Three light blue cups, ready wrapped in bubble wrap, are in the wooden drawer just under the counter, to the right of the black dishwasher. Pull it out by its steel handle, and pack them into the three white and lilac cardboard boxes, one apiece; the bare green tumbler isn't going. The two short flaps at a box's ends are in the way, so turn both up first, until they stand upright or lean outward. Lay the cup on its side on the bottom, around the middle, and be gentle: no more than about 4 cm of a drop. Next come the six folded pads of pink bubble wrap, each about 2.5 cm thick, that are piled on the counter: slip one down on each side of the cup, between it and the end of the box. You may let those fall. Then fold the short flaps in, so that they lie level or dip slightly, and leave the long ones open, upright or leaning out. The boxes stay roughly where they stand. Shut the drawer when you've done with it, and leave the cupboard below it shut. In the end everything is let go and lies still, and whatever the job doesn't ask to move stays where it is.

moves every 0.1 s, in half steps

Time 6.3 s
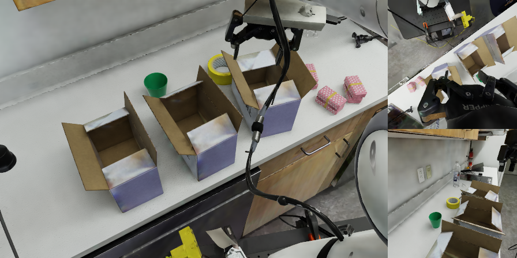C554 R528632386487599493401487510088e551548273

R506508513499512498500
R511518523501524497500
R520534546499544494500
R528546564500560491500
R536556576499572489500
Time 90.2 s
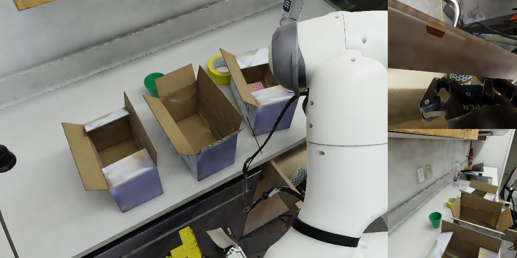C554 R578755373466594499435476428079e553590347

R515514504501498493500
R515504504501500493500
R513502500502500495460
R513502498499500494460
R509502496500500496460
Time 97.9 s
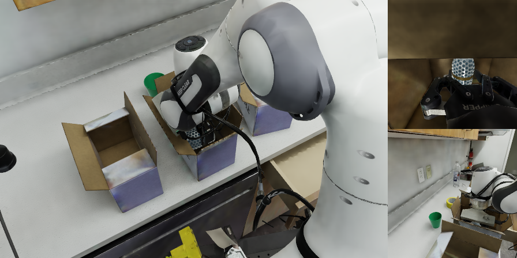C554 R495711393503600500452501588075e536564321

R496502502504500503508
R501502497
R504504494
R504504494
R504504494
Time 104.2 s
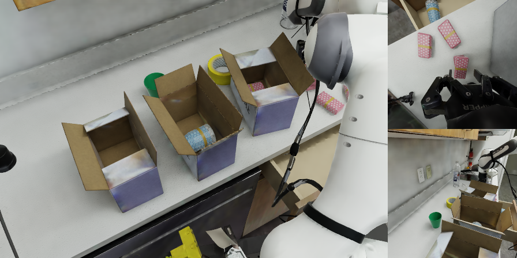C554 R590702454499600499400499490069e566591346

R497562504501518497500
R498564510503520496500
R498562514505520496500
R499542516505514497500
R501524517505510497500
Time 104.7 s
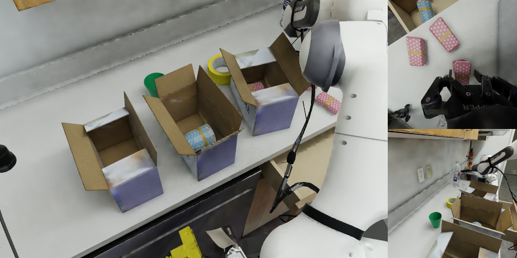C554 R589712452499600498400499497069e566595348

R504508518505508497500
R504502518505508497500
R503500516505506497460
R502504514505506497460
R502506513505504497460
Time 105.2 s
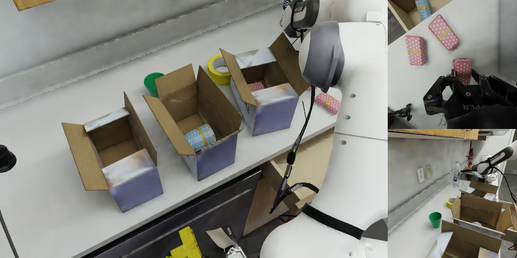C554 R589712454499600499400499499057e566596348

R502506508504504498460
R502504504502502499460
R502504499500500500460
R502504499500500500460
R502504499500500500460
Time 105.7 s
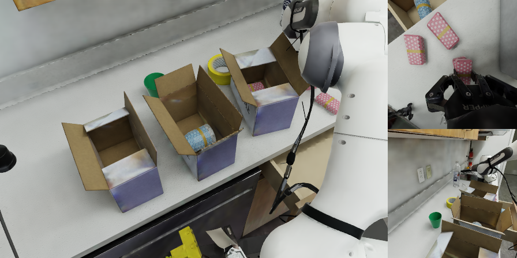C554 R589712455500600500400500501045e566596348

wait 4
R502474499
R502444499
R502388499
R498336496
R496294486
R491272477
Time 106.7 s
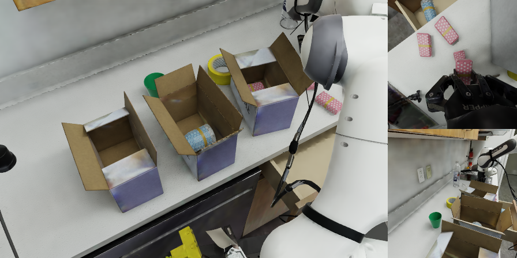C554 R591694458500600503400500501044e565590345

R477272465495504503490
R462284454495508503490
R417330429496520506490
R376370406498530510490
R340424383500540513490
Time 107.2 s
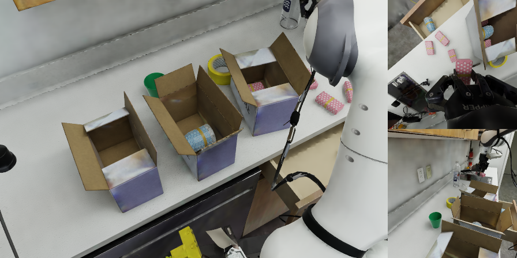C554 R581662455499600505401498512044e560575335

R324460362498546514490
R321478353500548513490
R323486347502550514490
R327486345504552514490
R331484346506552513490
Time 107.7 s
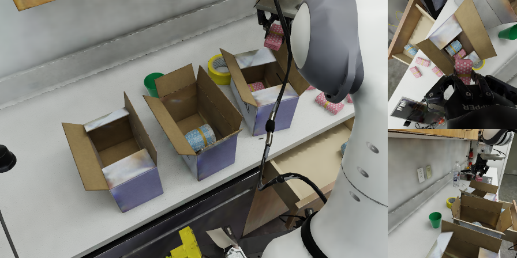C554 R551660440493599507408491539044e551561320

R334484346506552513490
R335484348507552514490
R337484349509552514490
R341484352508552512490
R344486355508552512490
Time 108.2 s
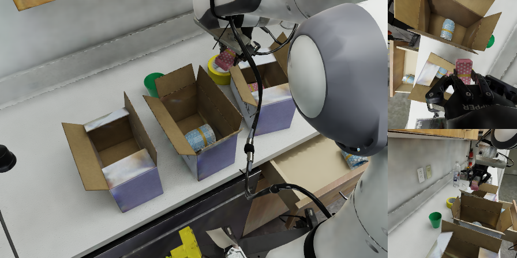C554 R514660419488598516430480569044e545552301

R346490358506552513490
R367516379506546508490
R388542400505538506490
R431576438504526503490
R463600469502516499490
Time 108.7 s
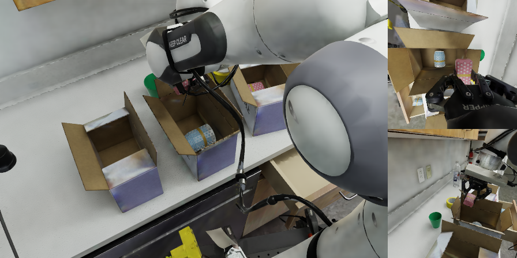C554 R488666403486596523451473583044e541551294

R487618495501508497490
R494628512
R494618516
R494606516
R497564512
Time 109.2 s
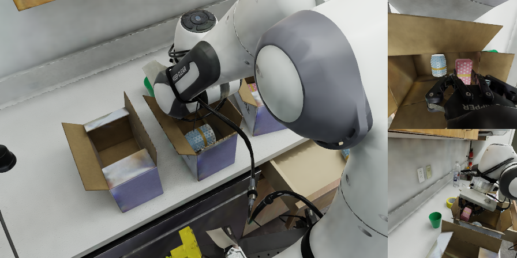C554 R486687405487596523454473584044e538556308

R494528507
R495500503
R496486497
R499484494
R501486493
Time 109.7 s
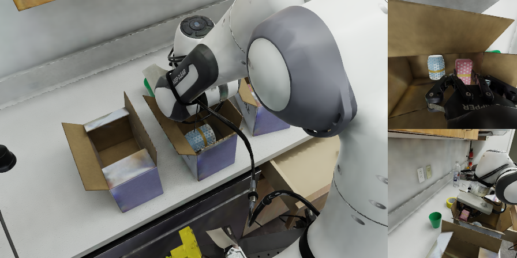C554 R485692407487596523454473584044e537558313

R505488491
R506490490
R506490490
R508494489
R506498490
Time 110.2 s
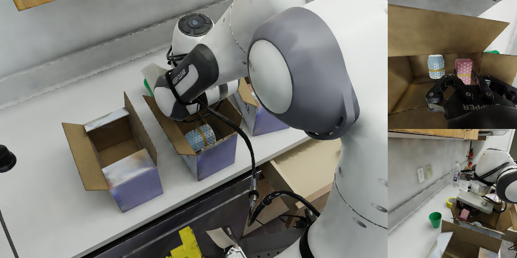C554 R485690407487596524453473584044e537558312

R505500491
R504502494
R502504495
R501502497
hold
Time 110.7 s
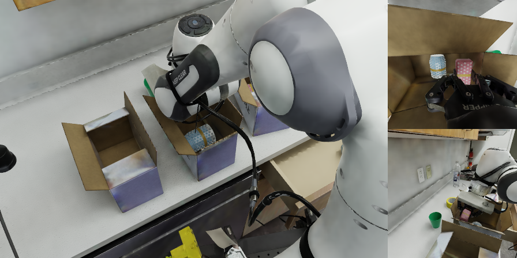C554 R486690406488597523453474584044e537557311

hold
hold
R498500501500500500514
R498500501500500500512
R500500500500500500512
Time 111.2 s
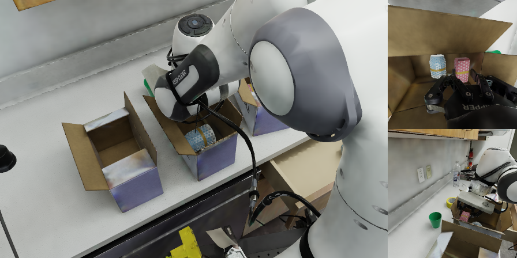C554 R485690406488597523453474584050e537557311

R501500502500500500505
hold
hold
hold
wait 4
R502474495
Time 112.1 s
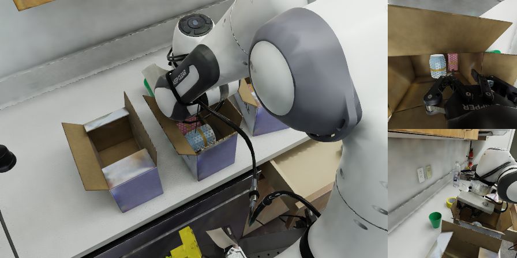C554 R486690406488597523453474584055e537557311

R506448488
R512398474
R518358463
R537336458498496501500
R556332455498490501500
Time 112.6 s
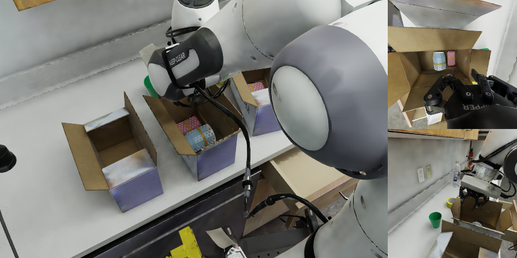C554 R487674404489597523454474585055e540552299

R603384480497478499514
R642438505496470495514
R671486529495462494511
R678510544493460494500
R674516548493456494500
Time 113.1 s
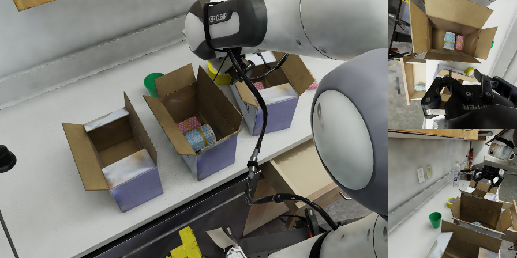C554 R517658405490598519438479575070e547549286

R663512553493454494500
R658508562493454494500
R655506570491454495500
R657508574491454495500
R659510577491454495500
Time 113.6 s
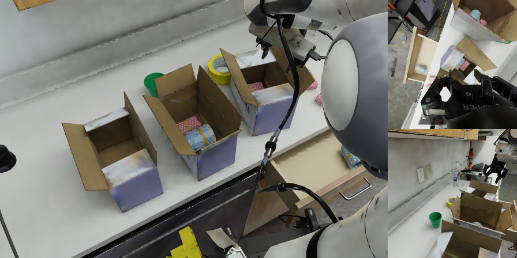C554 R550658412492599513419486557070e551550293

R662512580493452494500
R663514582493452494500
R666514583493452494500
R668514584493452494500
R669514586493454494500
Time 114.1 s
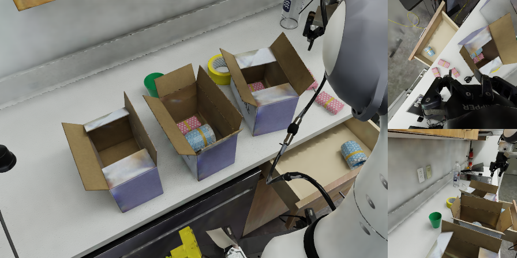C554 R579657421495600507407493536070e555554305

R672516587493454494500
R672532587493454494500
R670548587493454494500
R654590582493458494500
R636624577494462496500
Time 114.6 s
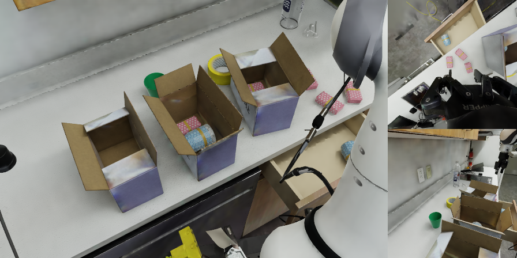C554 R614662431499600502401499511070e565565323

R597664565495472498500
R564686556497478499500
R535696550503486501500
R515696546505490502500
R507666539506492504500
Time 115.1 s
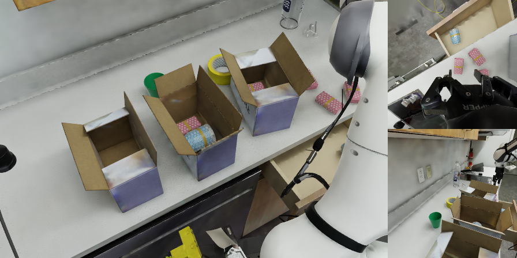C554 R624693434502600497400502502070e571580337

R506636535507494506500
R507584532509496505500
R507546532509496505500
R506522531509496505500
R503514530509496505500
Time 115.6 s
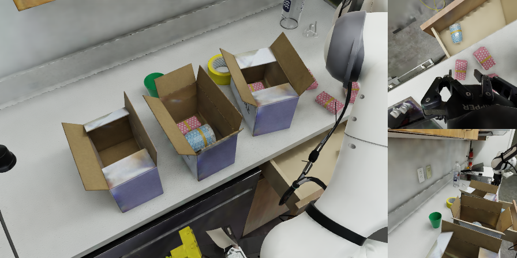C554 R624705435502600497400502501070e573587342

R501516526507496506500
R501520521507496506500
R502520519506496504500
R504518514
R502512510
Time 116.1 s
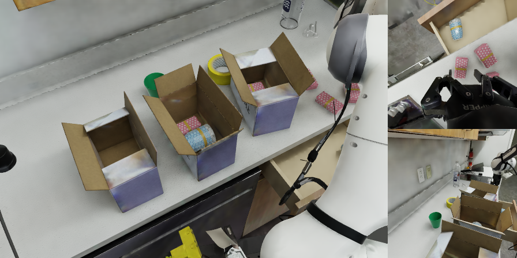C554 R624707438500600500400500499070e574589342

R501504506
R499498503
R498494501
R499494498
R498496496
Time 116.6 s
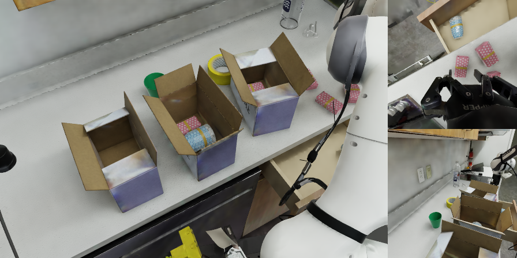C554 R625707439500600501400500499070e574590343

R497498495
R497498495
R497498495
R497498495
R497498495
R497514495498504501500
R496530495498508501500
R496548497498512501500
R497564499500514500500
R499568503499516498500
R500568504501516497500
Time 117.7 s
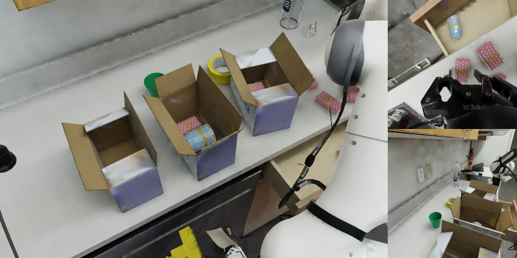C554 R624715438499600500400499504070e575593344

R500548509501512497500
R501528511501508497500
R502512510501506497500
R503504512501506497500
R505502511501506497460
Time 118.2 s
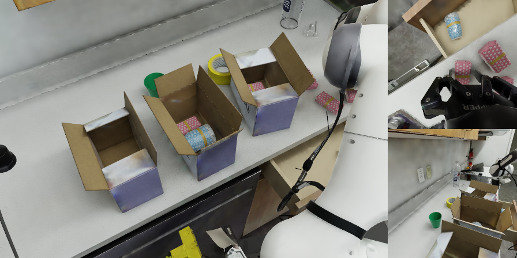C554 R623719437499600500400499506070e575595345

R505504511501506497460
R504504509501504497460
R505506506499502498460
R504506505499500498460
R504506500500500500460
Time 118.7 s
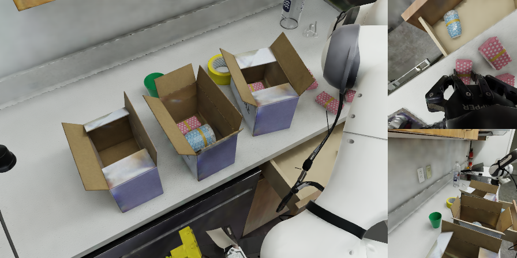C554 R624719439500600501400500508045e575596346

R504506498500500500460
R503506496498500501460
R501506497
R500506496
R500506496
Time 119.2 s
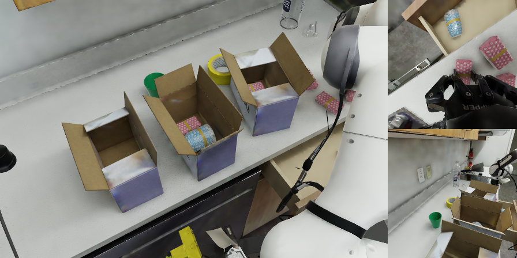C554 R624719440500600501400500508045e575596346

R499506494
R499476494498506501490
R499446494498514501490
R497390495498526501490
R493336494499534503490
R486292493499540503490
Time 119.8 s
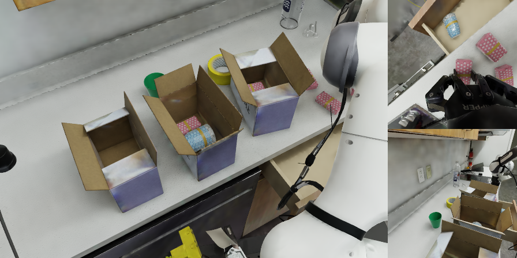C554 R626712440502600501402501519045e574594345

R481270489500542504490
R466270476500546504490
R453280467497546504490
R415310447496546502490
R384336433493544499490
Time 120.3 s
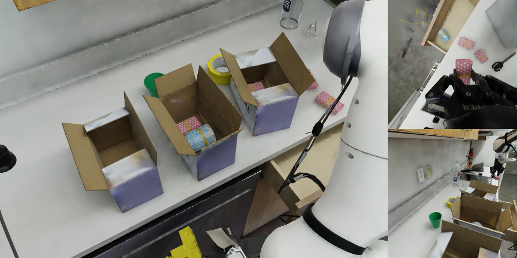C554 R621671441501600501412501548045e567577335

R350384412491538495490
R327424392488532494490
R314458378488526494490
R314478369488522494490
R317486366490520494490
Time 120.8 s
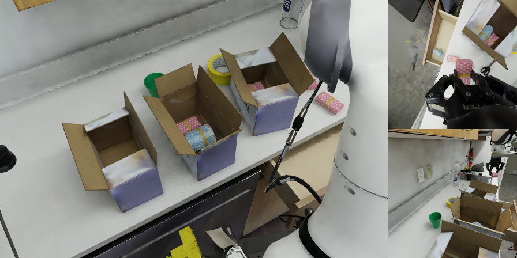C554 R590660430505600494424507565045e554563322

R320486369492520493490
R322486372495518494490
R322484377495518494490
R324484378495518494490
R329484378494518492490
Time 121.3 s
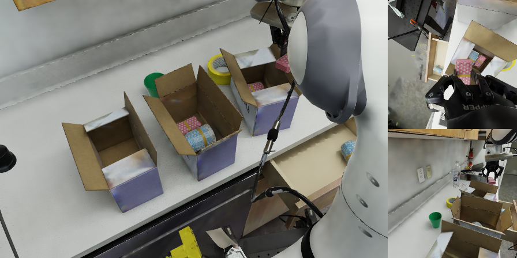C554 R555660414507599488434513574045e547555309

R332482376493518490490
R335482377493518490490
R339482380493516490490
R342482382492516488490
R343482384492518488490
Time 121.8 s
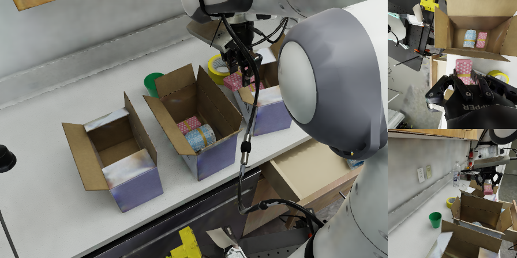C554 R520660398510598483444520581045e543553302

R344484386493518490490
R375510396494516492490
R405534403493514494490
R460570420494508496490
R499598436496506500490
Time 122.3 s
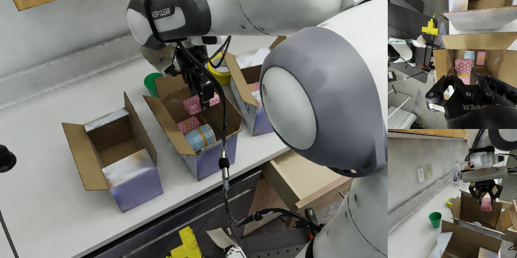C554 R498666384513597478453526584045e538553301

R520616448
R526622452
R525610455
R522594458
R515556466
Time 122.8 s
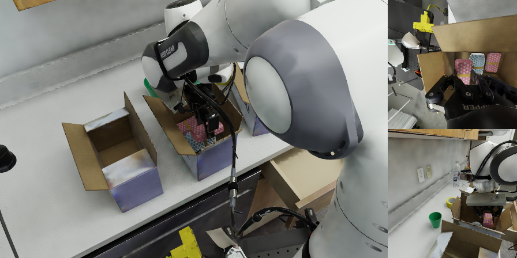C554 R501689379513596477454527585045e535555306

R508524474
R504498480
R503488483
R503486483503498501514
R503486483503498501512
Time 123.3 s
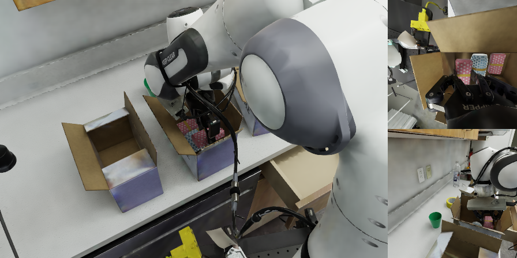C554 R502692378513596477454527585045e535556307

R503486483503498501512
R504488485503498501505
R503490488
R503494492
R502500499
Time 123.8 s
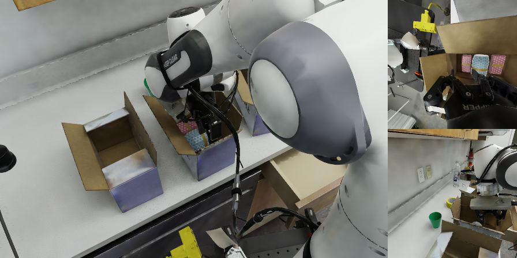C554 R502690375513597478453526585056e536554304

R502502504
R501504506
R500504504
R500504504
R496480511
R493454517
R487404528
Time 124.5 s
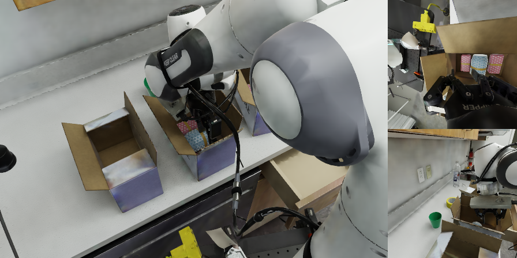C554 R501688377512597479453525585056e537554302

R484360532
R488332526500500500500
R493324517505500502500
R518376467518500509532
R542432420530500517532
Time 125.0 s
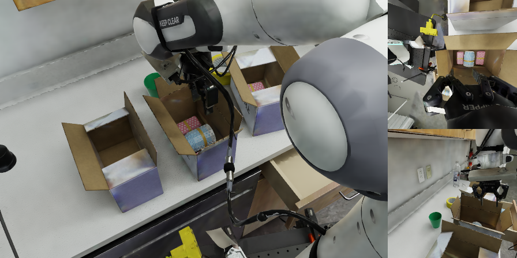C554 R499662381509598485453517586064e542550292

R557478396531500518529
R559502388531498518520
R544504415522498514512
R527500445513498509500
R513496472507498506500
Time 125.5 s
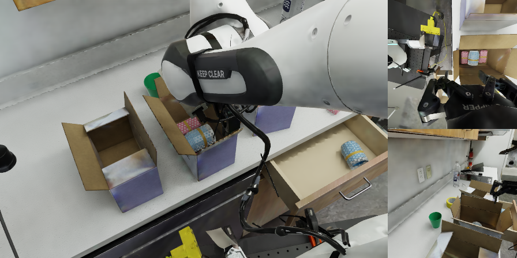C554 R507662367502600499452501588088e553548269

R504496489
hold
hold
hold
hold
R501526497
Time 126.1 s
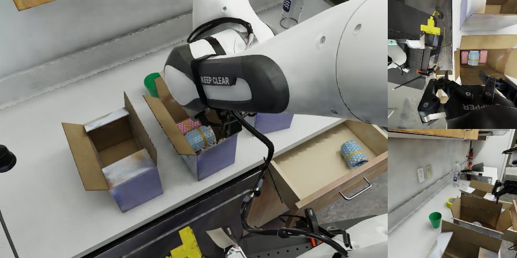C554 R507662366501600501452500588088e554548267

R502552495
R502582495
R501604497
R482588528
R468564558
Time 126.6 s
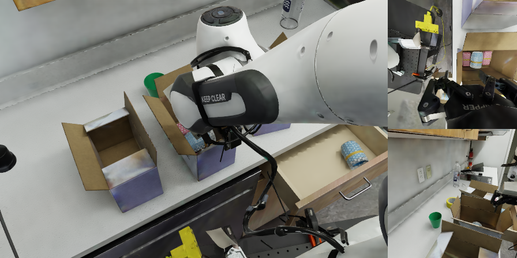C554 R508673365500600502452498588088e552548271

R451536588
R441518608
R436526612
R436542608
R446560586493500499500
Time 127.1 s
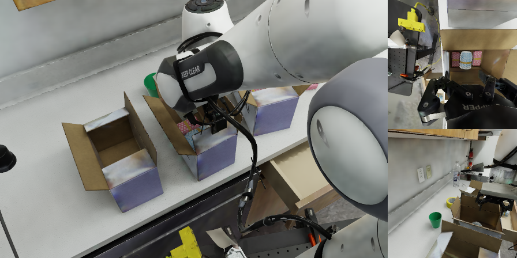C554 R500677381500600503452497587088e544549288

R455570568495500498500
R467572547
R475566532
R481546520
R485528514
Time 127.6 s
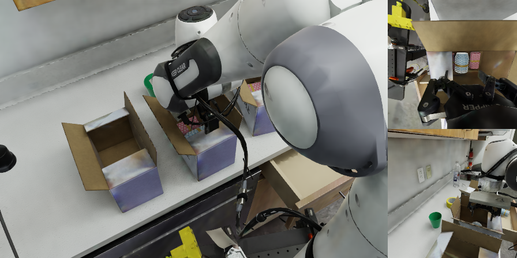C554 R497688387500600502451499587088e538553300

R485514511
R485508511
R482478518501500502500
R477450526504500503500
R472398538507500506500
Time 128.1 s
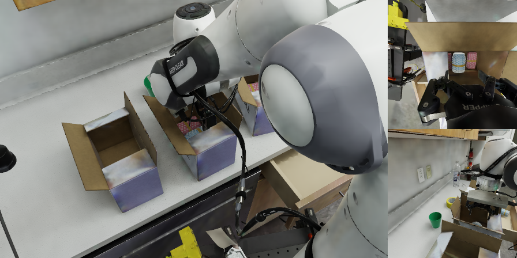C554 R494685391499600504451496587088e538553300

R470354543510502506500
R458358564513502509500
R445380584517502512500
R435438597518500514500
R432490608518500514500
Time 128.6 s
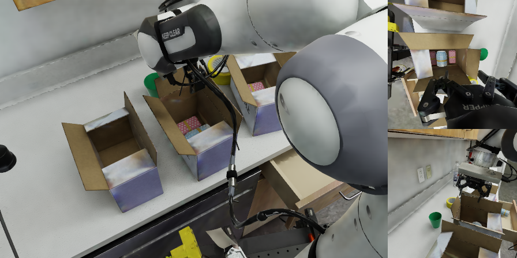C554 R486662406492598518452480586088e540551297

R445550584511500510500
R461594558504500505500
R479614526
R489616505
R510576469492500497500
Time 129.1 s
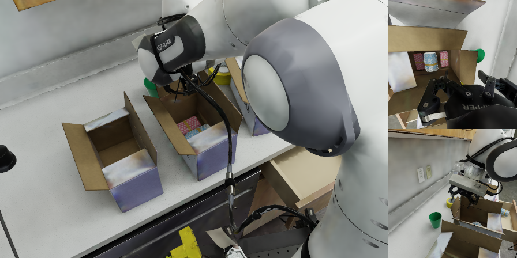C554 R482676413489597522453476585088e535556306

R529540435488500494500
R542514411482500491500
R552502395477500489500
R554512395471500485500
R550524401467500482500
